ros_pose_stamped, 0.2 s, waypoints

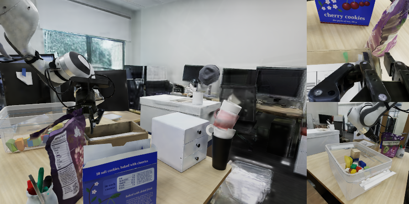R 508 -77 141, -45 -68 -58, -87 48 11, 30. Camera 174 -614 377, 78 58 -21, 60 -80 4
pose: {position: {x: 0.5084, y: -0.0769, z: 0.1407}, orientation: {x: 0.472, y: -0.754, z: 0.188, w: 0.416}}
gripper: {position: 0.0296}

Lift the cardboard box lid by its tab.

pose: {position: {x: 0.5037, y: -0.0812, z: 0.1289}, orientation: {x: 0.471, y: -0.763, z: 0.191, w: 0.400}}
gripper: {position: 0.0300}
